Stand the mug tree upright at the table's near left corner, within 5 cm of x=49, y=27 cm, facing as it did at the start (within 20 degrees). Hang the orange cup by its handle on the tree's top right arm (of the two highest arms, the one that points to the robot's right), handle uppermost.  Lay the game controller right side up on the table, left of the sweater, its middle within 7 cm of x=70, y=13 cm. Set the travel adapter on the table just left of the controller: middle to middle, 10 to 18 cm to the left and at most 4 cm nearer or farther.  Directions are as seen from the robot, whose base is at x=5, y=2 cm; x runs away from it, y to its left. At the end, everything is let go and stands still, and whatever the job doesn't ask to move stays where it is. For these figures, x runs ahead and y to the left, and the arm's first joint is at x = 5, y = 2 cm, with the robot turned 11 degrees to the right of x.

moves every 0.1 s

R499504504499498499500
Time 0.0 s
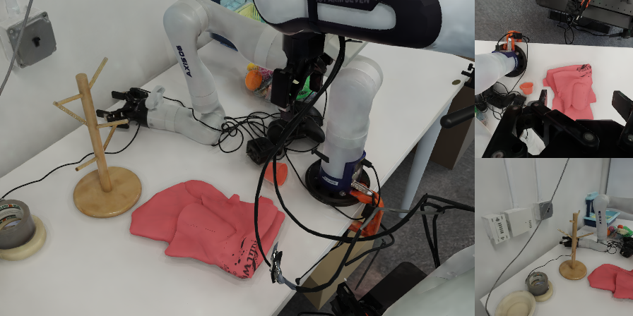C544 R524639425505600501439503421088e574563318

R498508508499497498500
R496519517498492496500
R493527527497488494500
R494524527497489495500
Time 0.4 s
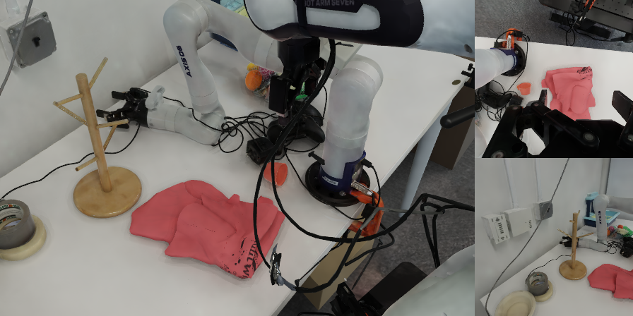C544 R523645428507600498445503417088e571562323

R493527532497488493500
R493528535497487492500
R493530538497485492500
R492532540497484491500
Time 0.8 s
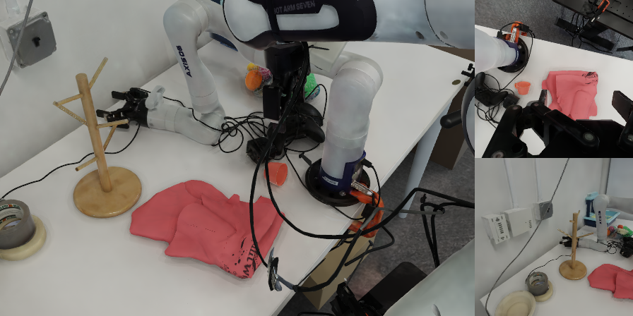C544 R521653434513599496454502411088e565561332

R492533541497484491500
R492532540497484491500
R491533540498484491500
R490534539498484490500
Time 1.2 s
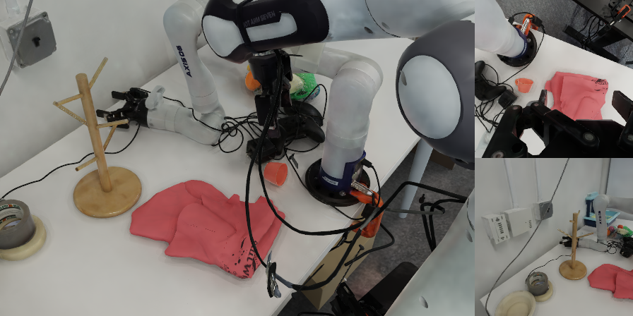C544 R519665445522597494470501405088e554563346

R490532537499484490500
R489534536499484490500
R487535535499484490500
R487534533499485491500
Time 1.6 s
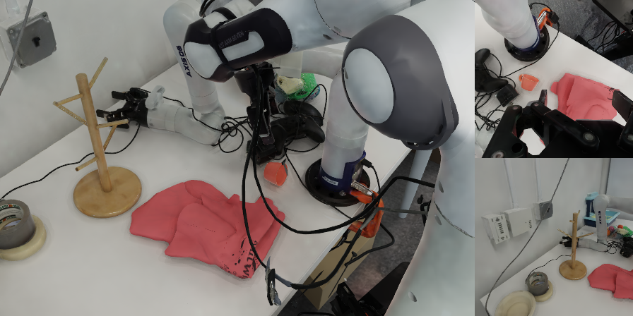C544 R516676453532595496485501401088e545567356

R486535533500484491500
R485536533500484491500
R486534532501484491500
R486535533501484491500
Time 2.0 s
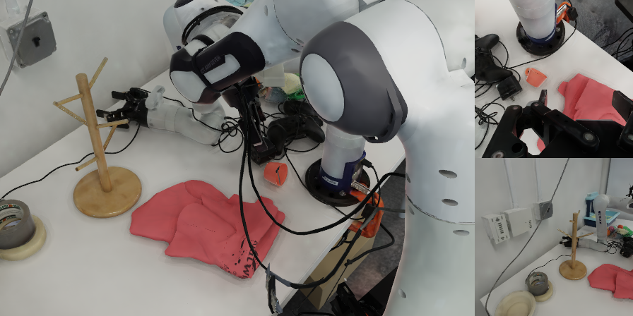C544 R512687460540592501500501400088e536573365

R486535534501483490500
R487533533501484491500
R488533536501484491500
R489532539502484491500
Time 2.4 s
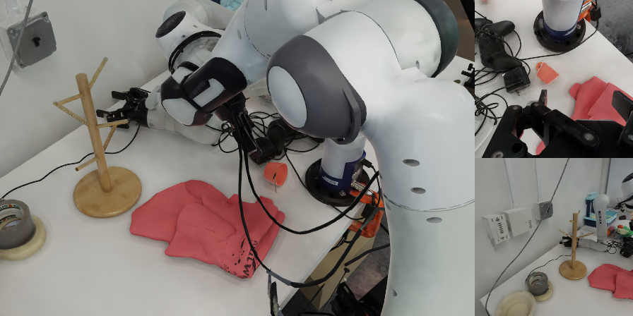C544 R509698468547588508515501401088e529580372

R491529539502485491500
R492528541502485491500
R493528544503484491500
R494525543503485492500
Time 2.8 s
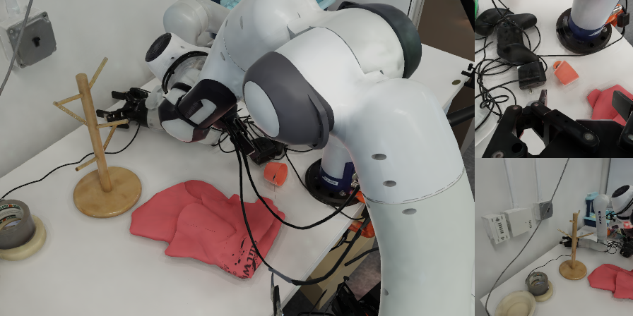C544 R508707478553583516529500404088e523588379

R496526545503486492500
R497525545503486493500
R496524544503487493500
R497517534503491495500
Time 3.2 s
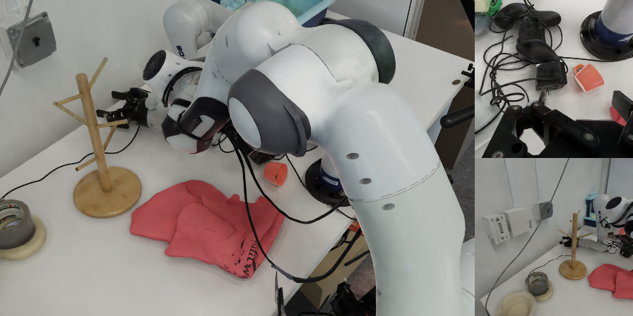C544 R507714487555580524540500408088e519596384

R497515530502493496500
R497512527502494497500
R497510526502495498500
R498509524502495498500
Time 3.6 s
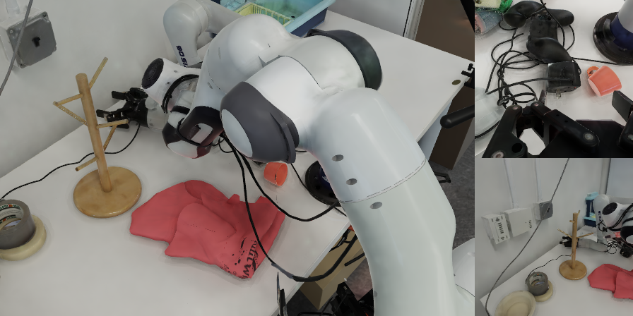C544 R507719493557578527544500410088e517602387

R499508522501496498500
R499507519501496499500
R499506518501497499500
R500505517
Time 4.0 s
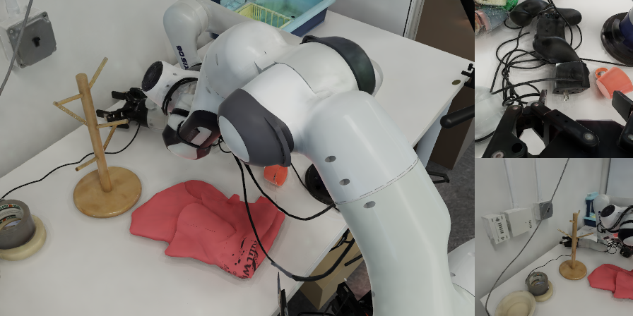C544 R506721497557577529546499411088e516606389

R500505517
R500505516
R501504513
R501502510
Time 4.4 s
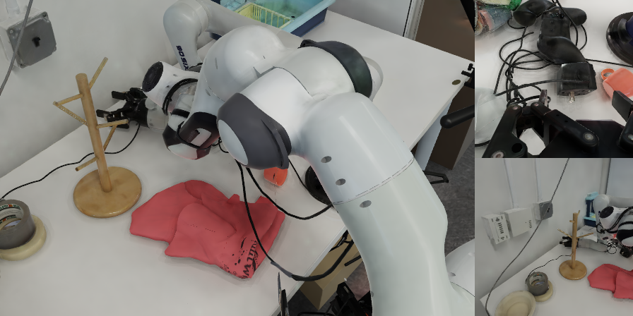C544 R506723499557577530547500411088e515608390

R501500508
R500499507
R500499507
R501499506
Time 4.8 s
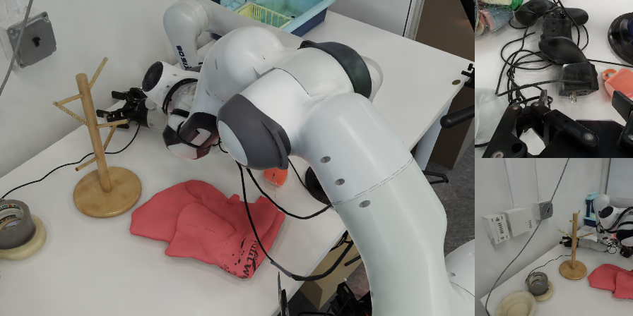C544 R506723500557577530547500412088e515609391

R501500505
R501500503
R500501502
hold
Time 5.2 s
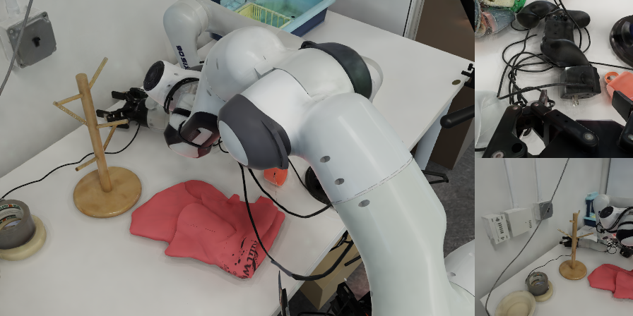C544 R507723501557576530547500412088e516610391

hold
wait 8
R501501499500499500500
R503503498499497499500
R507509498498494497500
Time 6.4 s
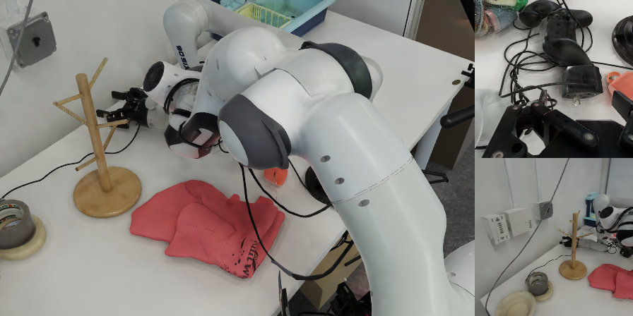C544 R506723502557576531549500413088e516610391

R512516496497492496500
R517523497497492496500
R520526499497492496500
R517520499498494497500
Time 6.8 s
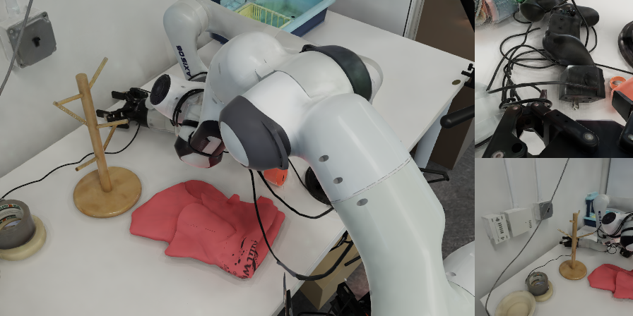C544 R510729502557575534556495417088e516611393

R516516502499497498500
R514512503
R512509503
R511508504
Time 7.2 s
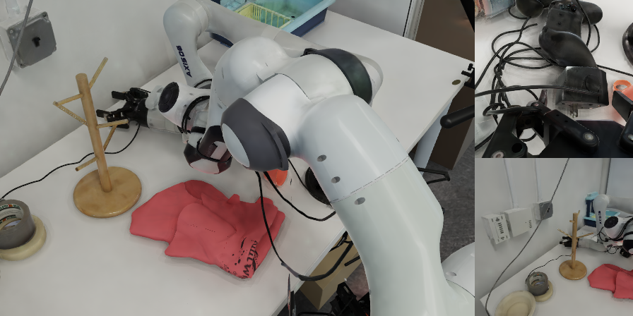C544 R513734503557575534557494418088e517614394

R510507504
R509507505
R508506505
R507505505
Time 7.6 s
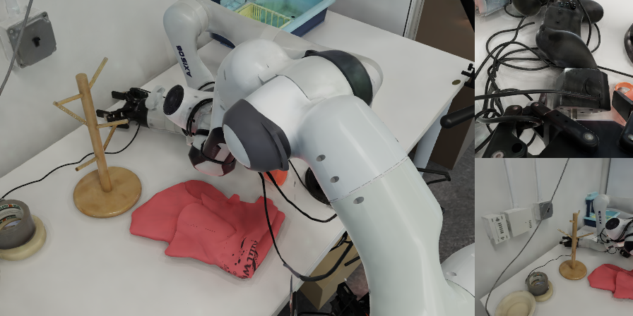C544 R515736503557575534557494418088e517615395

R506504506
R505503506
R504502505
R503501505
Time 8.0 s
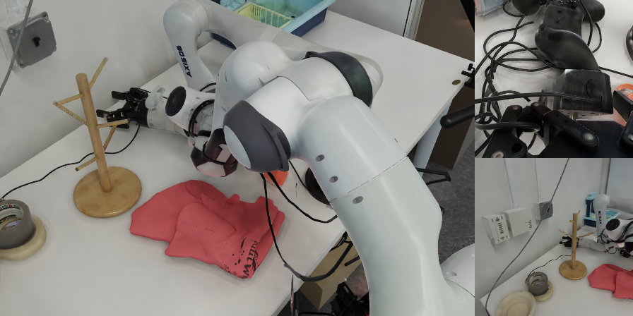C544 R516737504557575534557494418088e518616395

R503500504
R503499504
R503499503
R503499503
R502499503500499499460
R501500502500499499460
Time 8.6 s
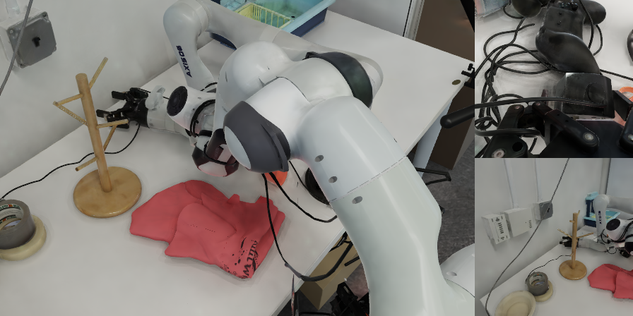C544 R517737505557575534557494418085e518616396

R500500500500499499460
R499500499500500499460
R499499499500500499460
R499500499500500500460
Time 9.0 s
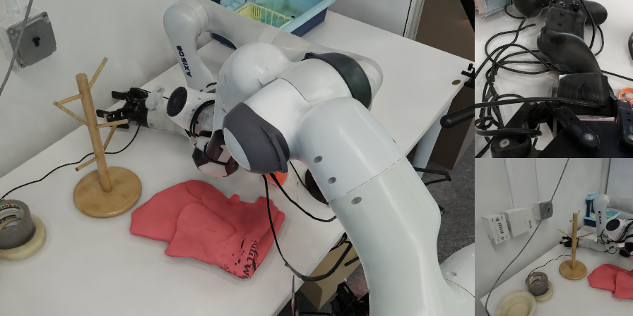C544 R517737505557575535558494419061e517616396

R500500499500500500460
R500500499500500500460
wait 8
R498499498
R497499497
R491498494
